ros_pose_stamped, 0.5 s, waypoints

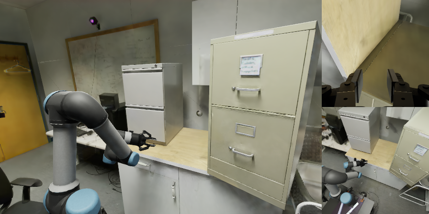R 498 8 181, 71 -61 -35, 44 -1 90, 29. Camera -253 -547 645, 82 52 -24, 53 -85 -5
pose: {position: {x: 0.4981, y: 0.0077, z: 0.1813}, orientation: {x: 0.693, y: 0.443, z: 0.162, w: 0.545}}
gripper: {position: 0.0288}

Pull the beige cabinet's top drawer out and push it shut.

pose: {position: {x: 0.4725, y: -0.1706, z: 0.3400}, orientation: {x: 0.700, y: 0.409, z: 0.174, w: 0.559}}
gripper: {position: 0.0286}
